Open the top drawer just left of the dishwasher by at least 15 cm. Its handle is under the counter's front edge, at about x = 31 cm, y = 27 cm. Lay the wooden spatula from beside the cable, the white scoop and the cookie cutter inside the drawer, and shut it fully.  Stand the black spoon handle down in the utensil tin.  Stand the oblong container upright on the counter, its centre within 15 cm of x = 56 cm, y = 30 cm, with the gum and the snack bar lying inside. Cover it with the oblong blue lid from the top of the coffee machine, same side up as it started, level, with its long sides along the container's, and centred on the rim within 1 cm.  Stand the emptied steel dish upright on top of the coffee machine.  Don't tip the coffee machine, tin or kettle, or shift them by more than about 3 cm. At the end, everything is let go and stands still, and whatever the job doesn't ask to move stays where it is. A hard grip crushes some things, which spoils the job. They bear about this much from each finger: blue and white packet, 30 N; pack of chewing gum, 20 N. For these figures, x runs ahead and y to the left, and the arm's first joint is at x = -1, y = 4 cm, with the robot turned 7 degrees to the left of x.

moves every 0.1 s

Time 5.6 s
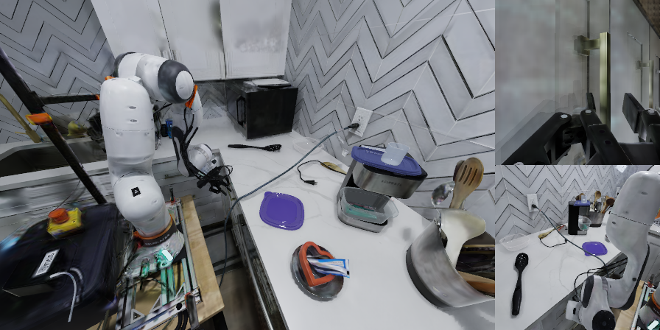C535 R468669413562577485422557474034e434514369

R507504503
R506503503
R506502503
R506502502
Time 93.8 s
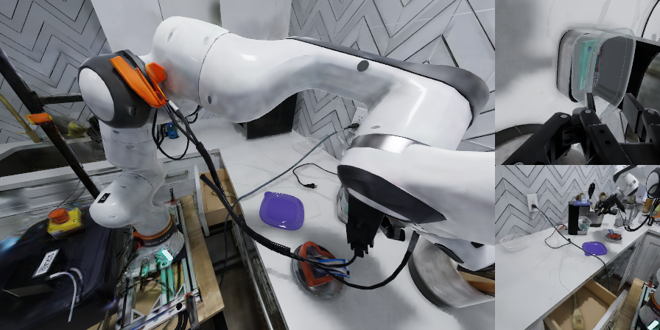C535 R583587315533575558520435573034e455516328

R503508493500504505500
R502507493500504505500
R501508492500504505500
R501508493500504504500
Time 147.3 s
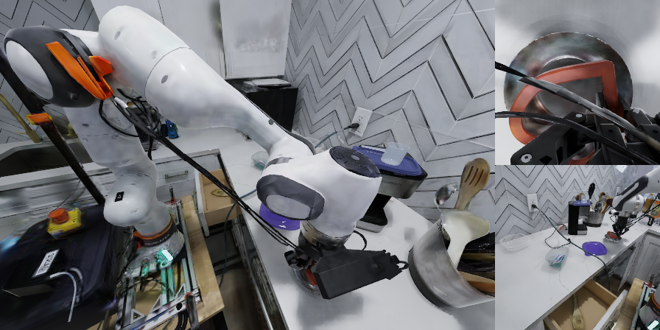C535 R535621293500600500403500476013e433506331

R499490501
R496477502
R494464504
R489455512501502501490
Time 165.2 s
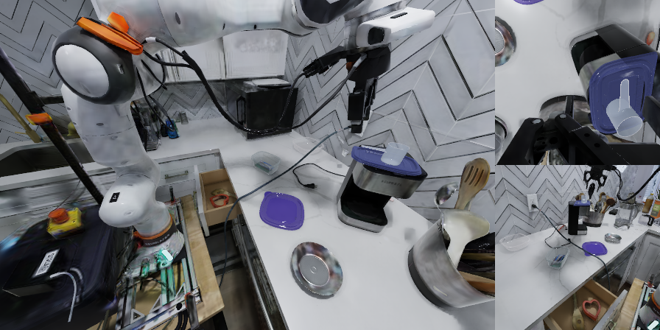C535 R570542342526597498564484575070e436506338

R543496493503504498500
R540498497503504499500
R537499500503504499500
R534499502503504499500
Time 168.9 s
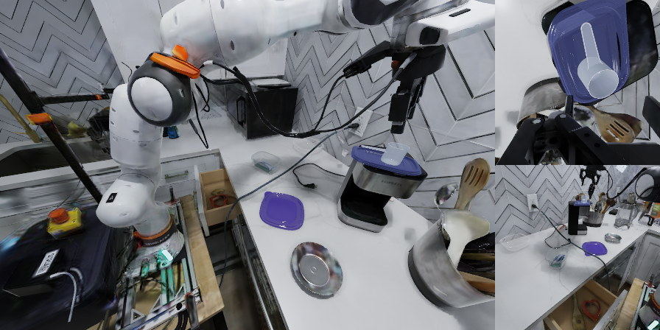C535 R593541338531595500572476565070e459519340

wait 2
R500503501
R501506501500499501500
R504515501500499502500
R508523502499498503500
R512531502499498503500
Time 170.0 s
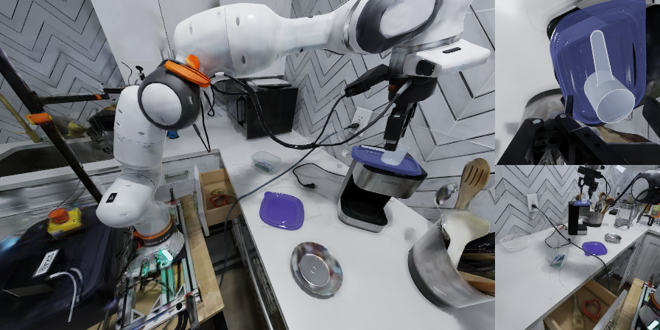C535 R595553338525597500572481567070e462521340

R511515501
R510511502
R509510502
R509509503
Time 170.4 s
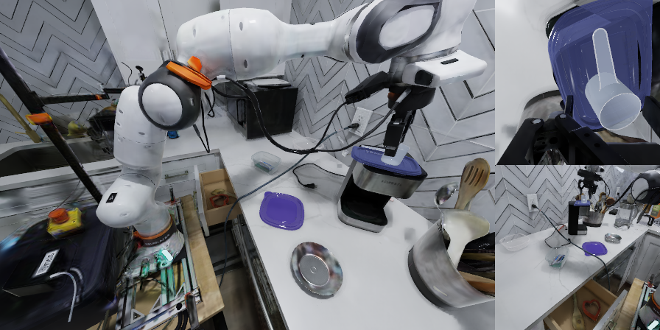C535 R596557338525597500572481567070e462521340

R509510503
R509510504
R509510504
R508509504
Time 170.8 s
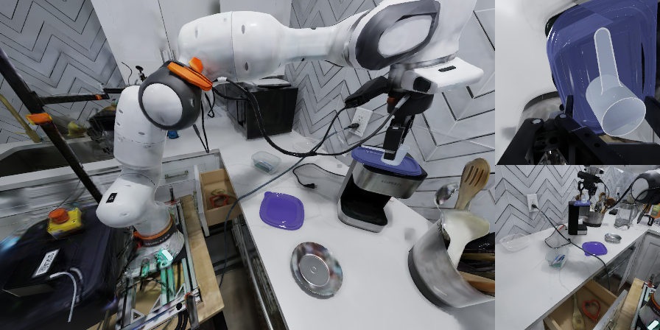C535 R597559338525597501572481567070e462521340

R508506504
R507504504
R507502504
R507501504
R506501504
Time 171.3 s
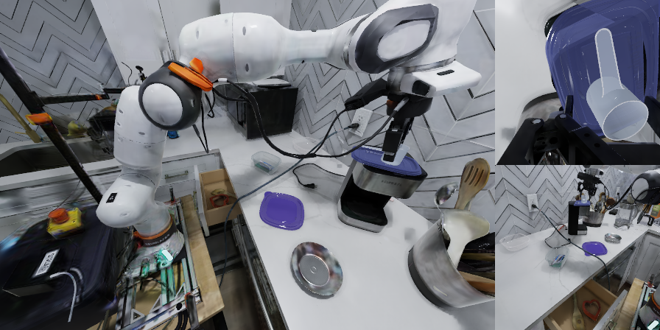C535 R597560338525597501572481567070e462521340

R506501504
R505501503
R504501502
R503501500
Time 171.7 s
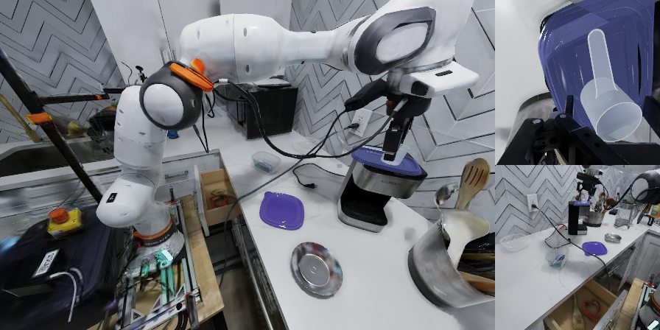C535 R598561339526597501571480567070e463521341

R502501499
hold
hold
hold
hold
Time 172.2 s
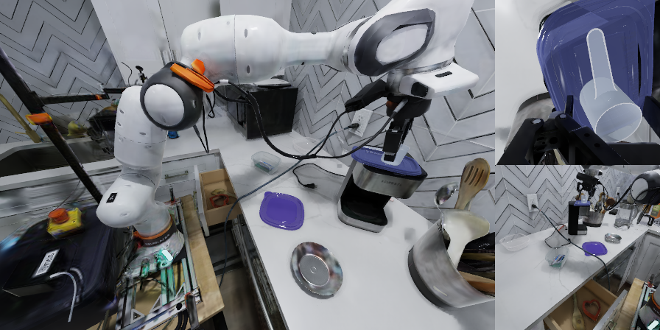C535 R599561339526596501571480567070e463522341

R500499499500500500460
R500499499500500500460
R500499499500500500460
R500499499500500500460
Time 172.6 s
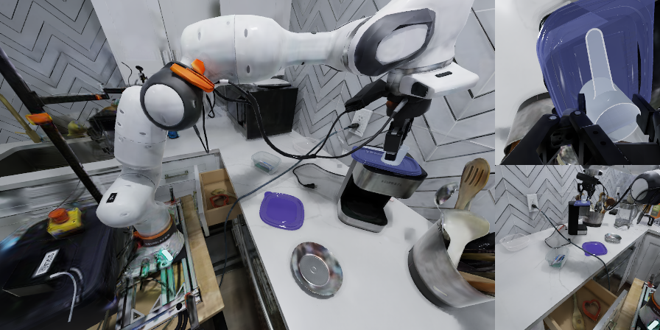C535 R599561339527596501571480567049e463522341

R500499499500500501460
R500501499500500501460
R499502499500500501460
R499502499500500501460
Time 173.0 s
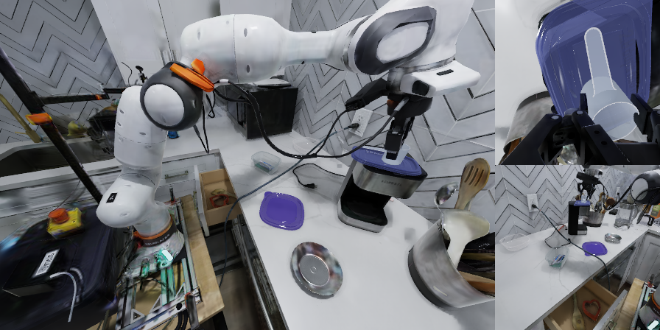C535 R599560339527596501571480567046e463522340

R499502499
R499502499
R499502499
R499502499
R499502500
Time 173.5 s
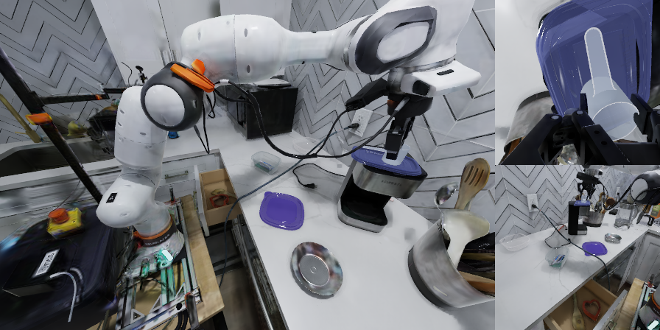C535 R599560339527596501571480567046e463522340

R499502500
R499502500
R499502500
R499502500
R499502500
R499502500
R499502500
R497498499
R495494499
R489485499
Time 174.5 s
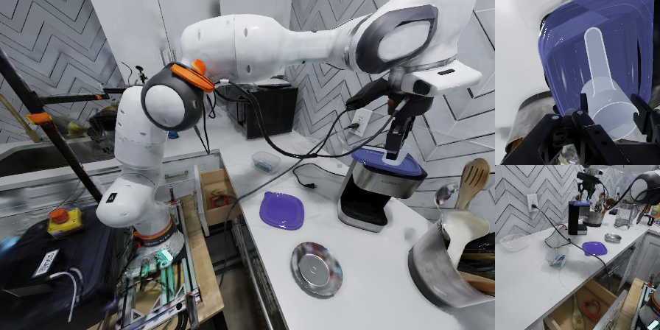C535 R598560338526597501572480567046e463522340

R484476500
R474471508499499501490
R465467516499498501460
R468471516498498500460
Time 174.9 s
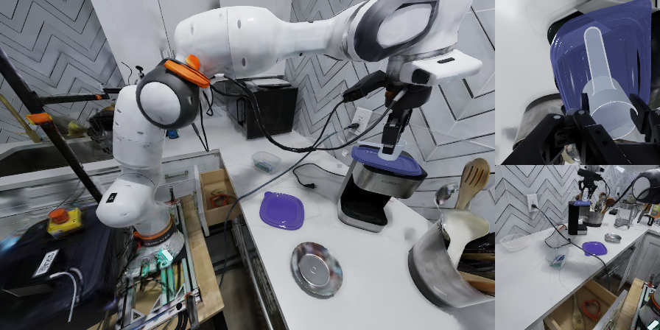C535 R594555340524597501571482568044e461520340

R464478522497498501460
R460487526497499502490
R455492530497499502490
R452493532497500502490
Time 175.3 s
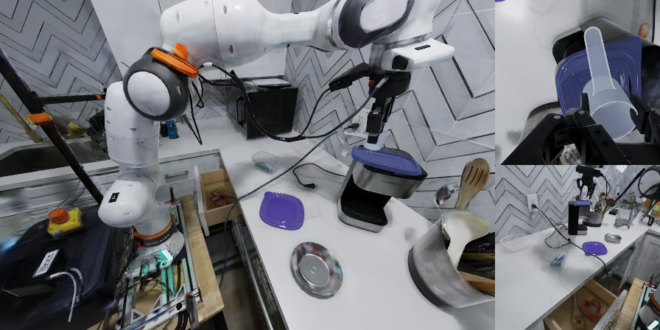C535 R587552346521598500570485570044e456516342

R449493533497500502490
R447493532497500502490
R457494523
R458495522498500501490
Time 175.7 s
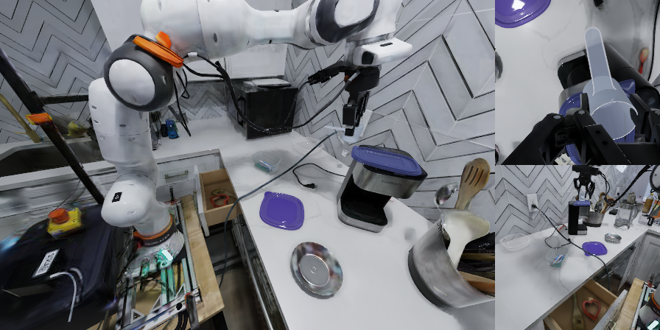C535 R575551357517598499568489572044e447511344

R457496522498500502490
R454496526497500502490
R462496521
R460495523498500500490
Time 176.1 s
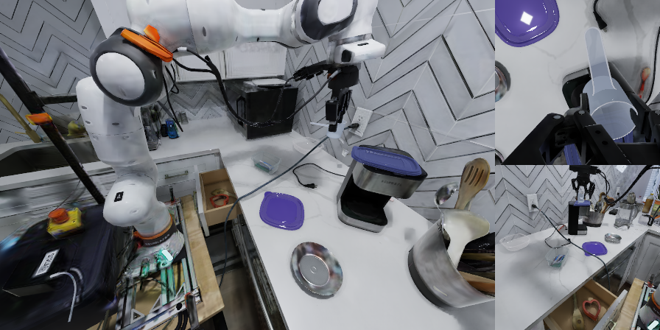C535 R567551364514599498568492573044e442509344

R458495524498500501490
R454496526497500502490
R462496520
R462498521497500500490
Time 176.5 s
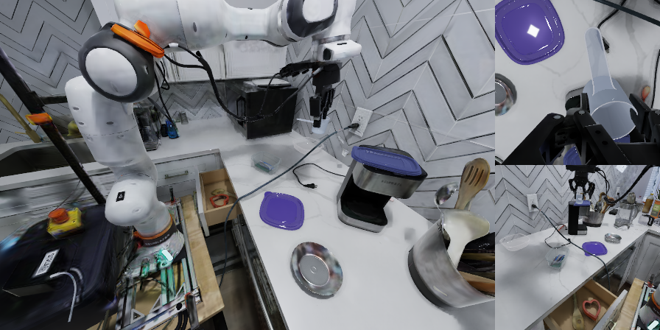C535 R557551372510599497566496575044e436507344

R461501522497499500490
R456503525496498500490
R464502519497499499490
R464506519497498499490
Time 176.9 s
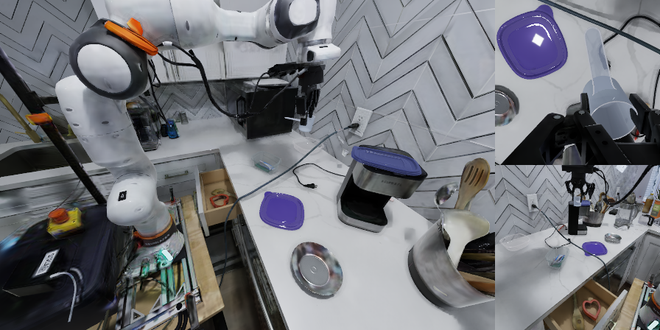C535 R548552380508600495564499577044e431506344

R463510519496497499490
R460515522496496499490
R467511517496497498490
R468513518496496497490
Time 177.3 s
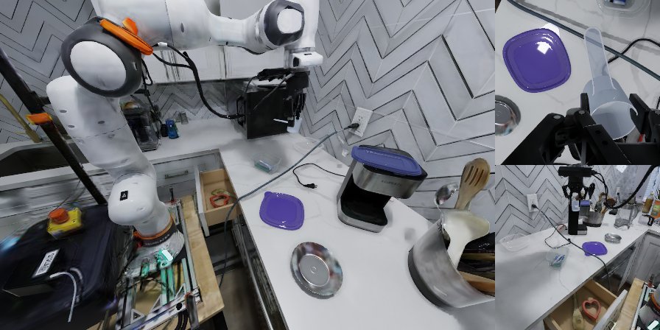C535 R540556387505600492560504580044e427505344

R468515518497495497490
R465519522497494497490
R472515518497495496490
R471516519497495496490
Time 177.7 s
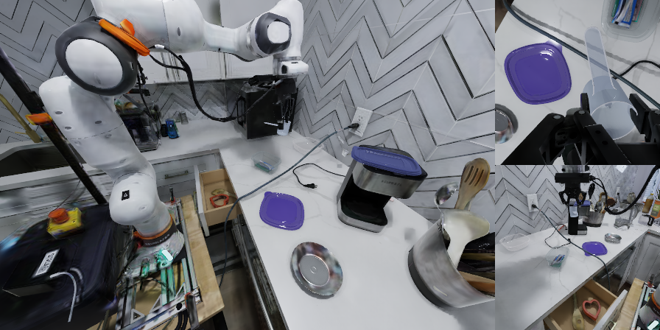C535 R532562394503599489554507584044e424504344

R470517520497495496490
R466520523497494496490
R473515518498495495490
R472516518497495495490
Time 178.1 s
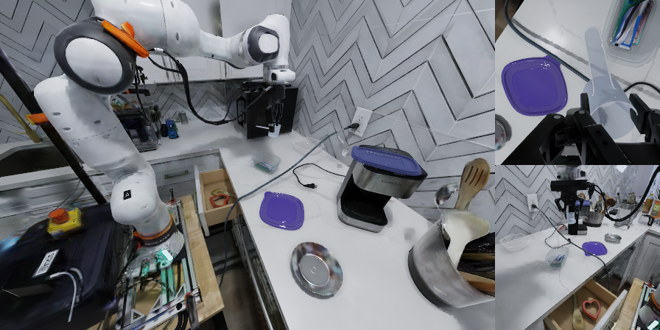C535 R524568401502599487549511587044e421503344

R470517519497494495490
R467520522497493496490
R473516517498495496490
R472516517498495495490
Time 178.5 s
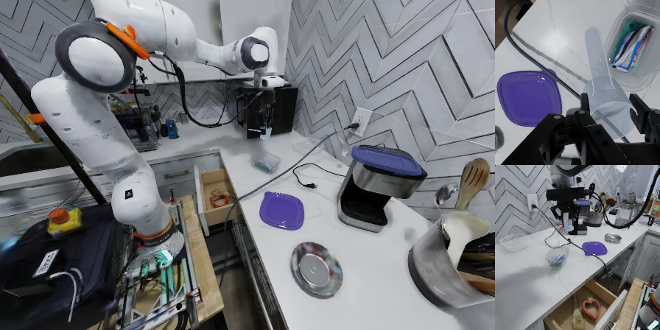C535 R516574408502599484543514589044e420503345

R471517518498494495490
R467520521497493496490
R473515516498495495490
R472517513498495496490
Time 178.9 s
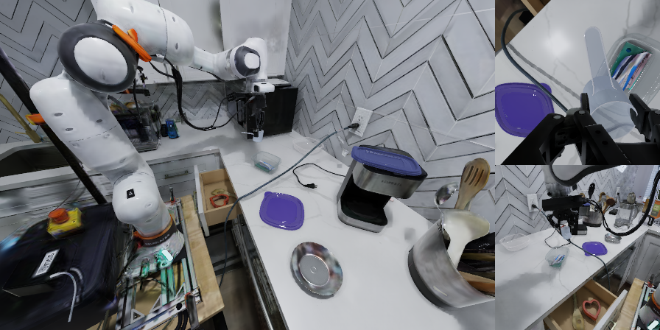C535 R509579413502598481537517591044e419503345

R470519511497494496490
R465523511496493496490
R472517508497495495490
R469518505497495496490
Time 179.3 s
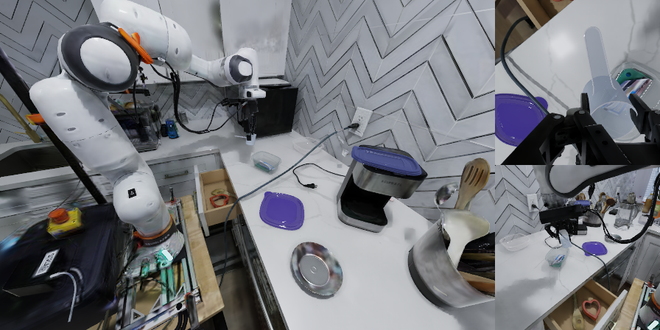C535 R500586418501597477530522593043e417503346

R467520502497494496490
R463523501496493497490
R470518500498494496490
R468519500497494496490
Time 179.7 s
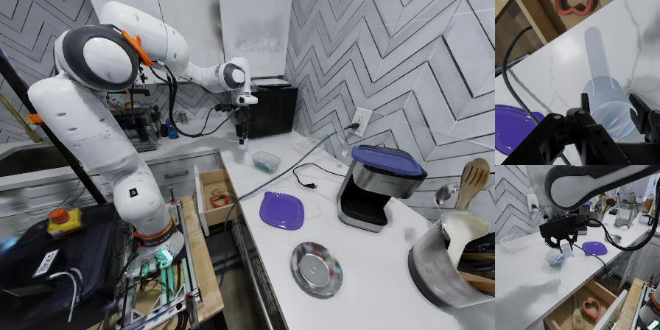C535 R490592420500596472523527593043e416503347

R467521499497494496490
R462524499496493496490
R470519499497494495490
R469520499497494495490
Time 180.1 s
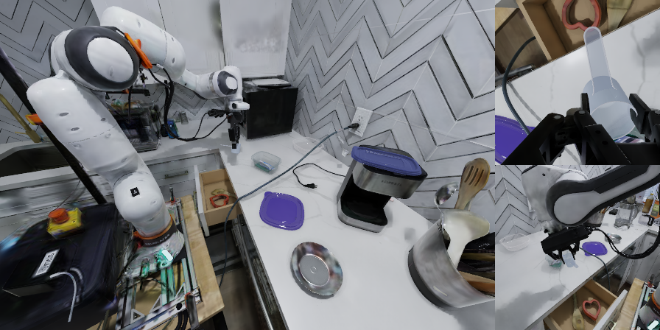C535 R481599421500595467517532593043e415503347

R467521498497494496490
R463525499497493497490
R471520499498494496490
R470522500498494496490
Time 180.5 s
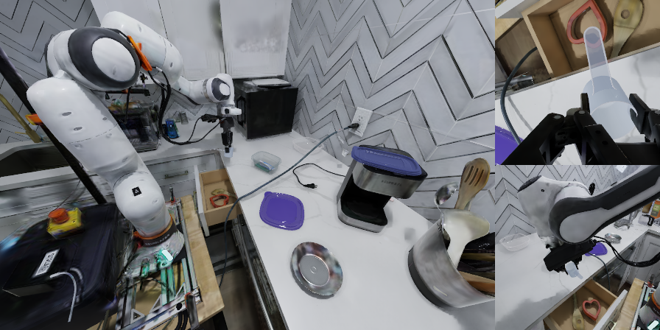C535 R471605422500593463510537592043e414503348

R468523500497494497490
R464527501497493497490
R471523501498494497490
R472527502499494497490
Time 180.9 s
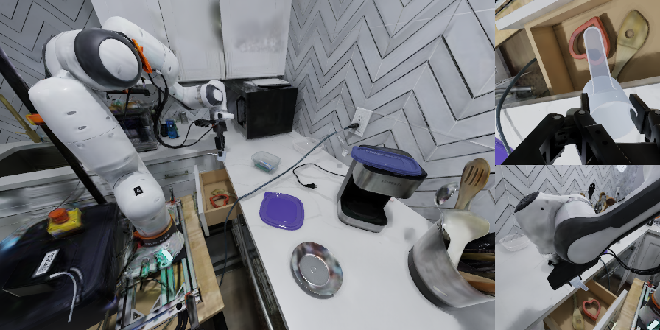C535 R461611422501591459503541591043e413503349

R473531502500495498490
R473534502500495498490
R476541502503496499490
R480546502507497499490
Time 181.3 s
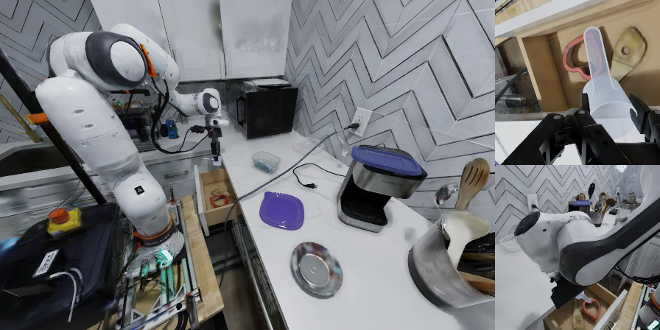C535 R455621424502591459497541591043e414504351

R485542500508498499490
R489544499510499500490
R490545499512500501490
R492542499512501501490
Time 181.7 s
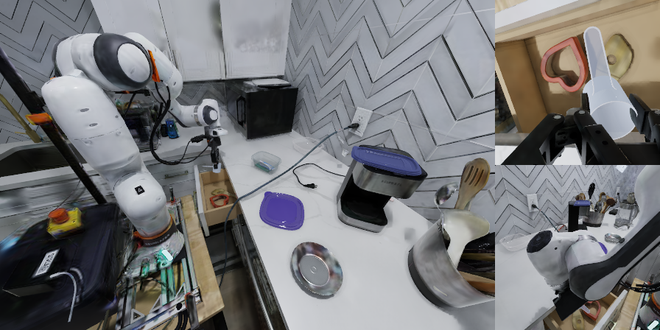C535 R452633425502594466495534594043e416504353

R494544497513501502490
R495546497513501502490
R496539497512500501490
R496539496511500501490
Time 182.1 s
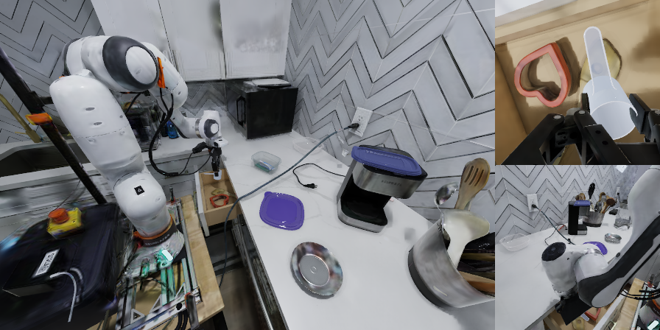C535 R452646426499597476495524597043e419505355

R496538497510500501490
R497529497508500501490
R498528496507499500490
R499526497507499500490
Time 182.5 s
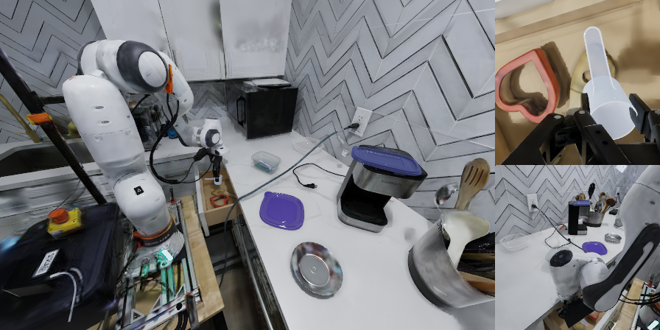C535 R451655426497598483496517598043e423507359

R499525497506499499490
R499518496505499499490
R500515495504498498490
R501513496504498498490
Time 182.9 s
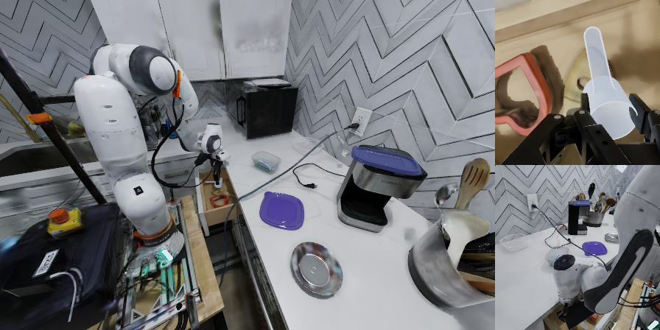C535 R451661426495599485496514599043e426508362

R501512495504498497490
R500511495504499497490
R500511495504499497490
R499510495503500497490
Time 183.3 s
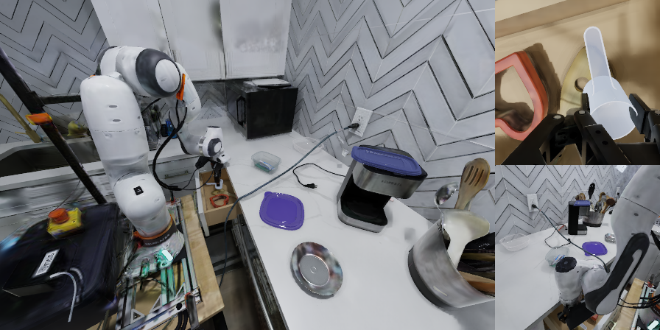C535 R451664426496599487494512599043e429509364

R499510495503500498490
R498508496503500498490
R498505496503500497490
R499502496503500497490
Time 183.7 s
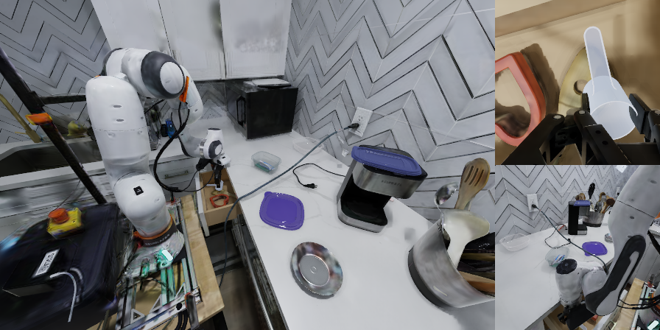C535 R451667426495599488494512599043e430510365

R499500496502500497490
R499499495502500497490
R498499495502500497490
R498499495502500498490
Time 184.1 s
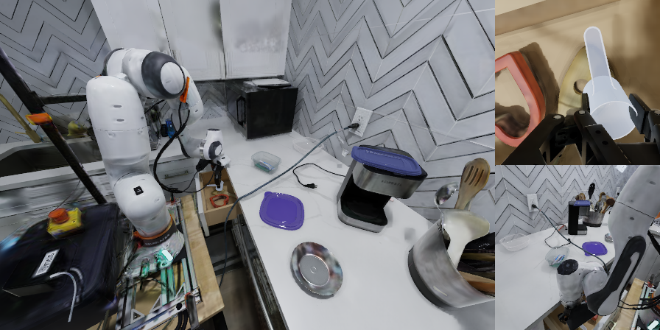C535 R451667426496599489494511599043e430510365

R498498496
R499496497
R500495499
R500496500
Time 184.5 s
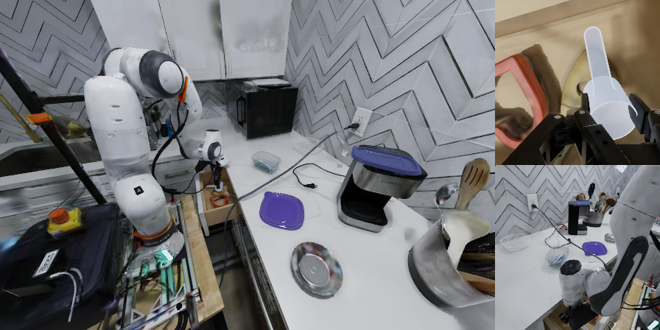C535 R451667425497599490494510599043e430510364

R500497500
hold
hold
hold
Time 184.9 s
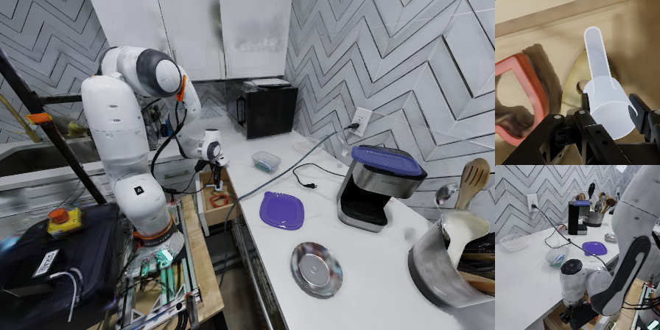C535 R451666425498600491494509599043e429510364

hold
hold
R499501500500500500514
R499501500500500500511
R500501500500500500511
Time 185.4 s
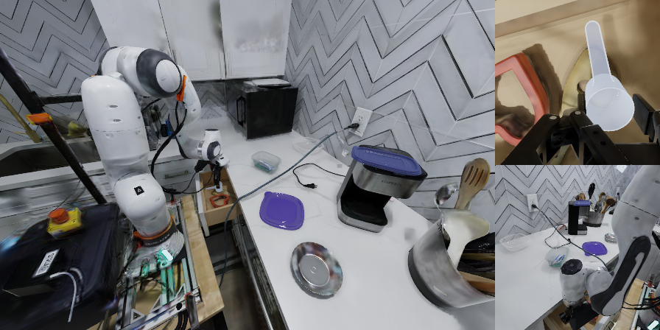C535 R451666425498600490494509599049e429510364

hold
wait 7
R499497500499500500500
R499493500498500499500
R497482500495500498500
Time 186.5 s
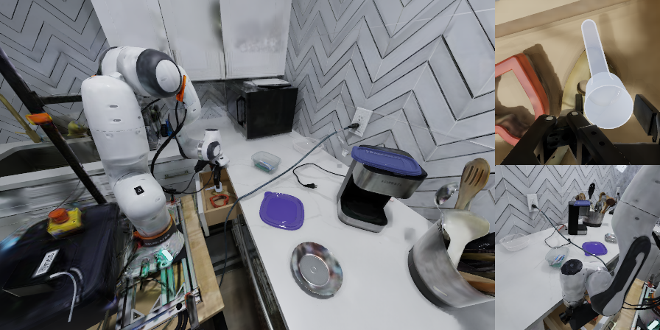C535 R451666425498599490495510599054e428509363

R496472499491499497500
R494458500487498495500
R491448502485496493500
R487443503483493491500
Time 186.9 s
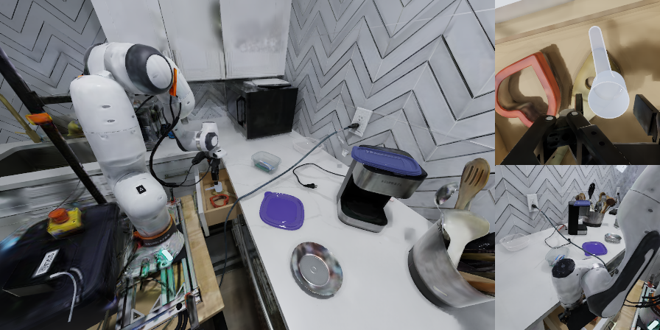C535 R449659424501598480493520598054e424508361

R484442504482491490500
R480445503481490490500
R478448503481490490500
R471458501484490491500
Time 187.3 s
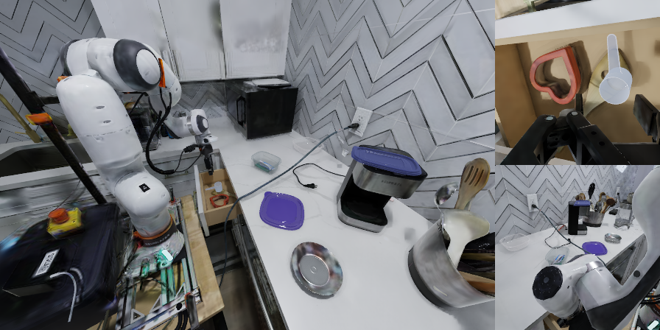C535 R443641425516591461486541590054e417506358

R464467500487490493500
R469478498491492495500
R466485495493492496500
R463489493495492497500
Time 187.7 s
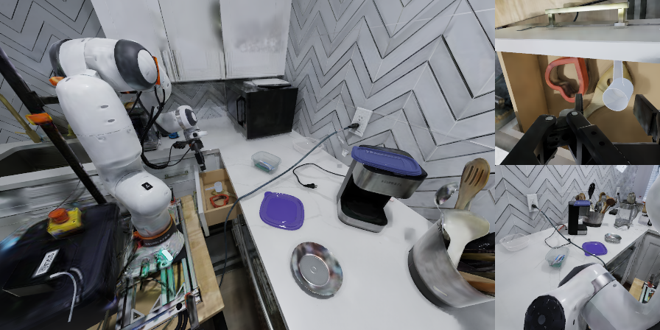C535 R434636425524586456482549585054e414506358

R458490492496492497500
R454495491497492497500
R452499489498491496500
R462500488498493497500
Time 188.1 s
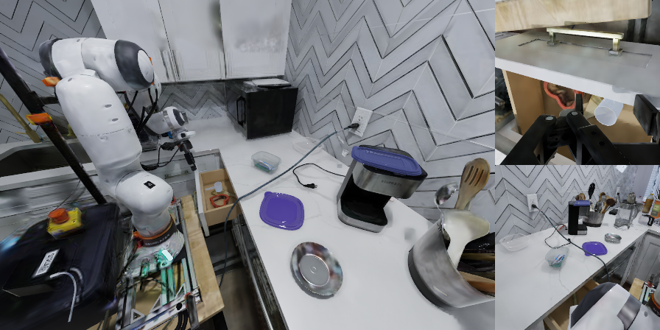C535 R421636425531585457477551583054e410505358

R471512489499494496500
R479522491499494496500
R487535493499495496500
R490547496500495496500
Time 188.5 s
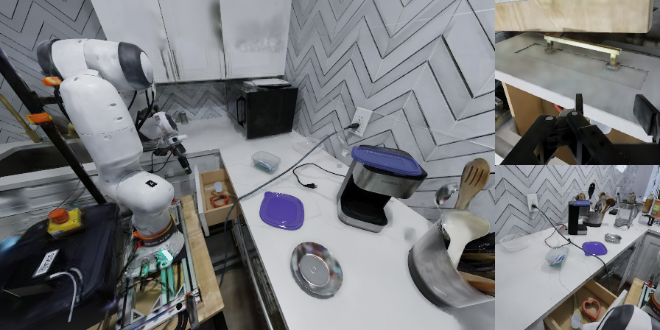C535 R414641422540582460475552582054e410506361

R493543498499497498500
R495544500499497499500
R496544502500497499500
R500537504501497498500
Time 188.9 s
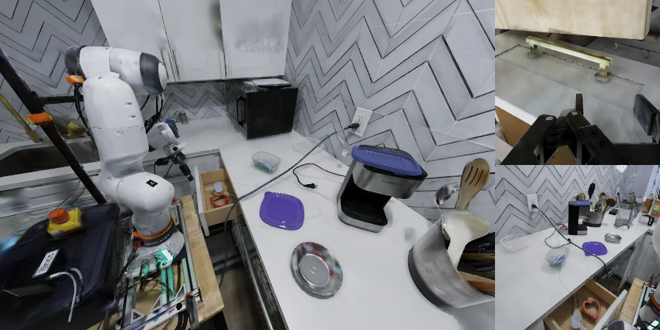C535 R415653422545581463474552581054e413510370

R503530504501497498500
R507519506502498498500
R510510508502498498500
R513505509503498498500
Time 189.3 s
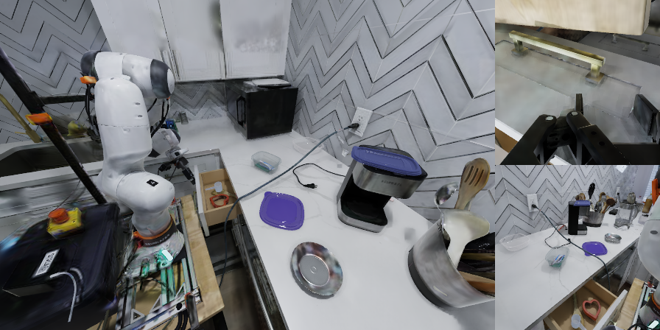C535 R418659423549580465474551582054e415513375

R515502509503497498500
R521501510504496497500
R527501512504496496500
R535500514506496495500
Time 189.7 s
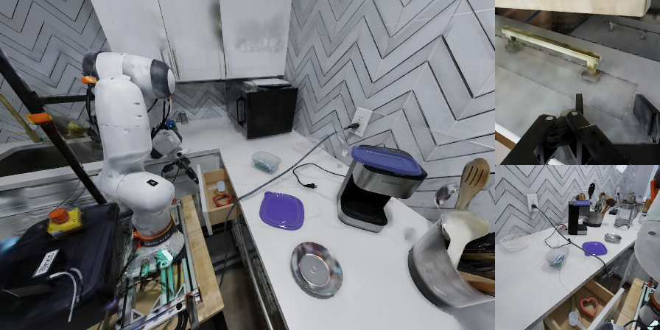C535 R423659425554579470473549583054e416513375

R540499515507495494500
R545499516508495493500
R549497517508495492500
R551497517508495492500
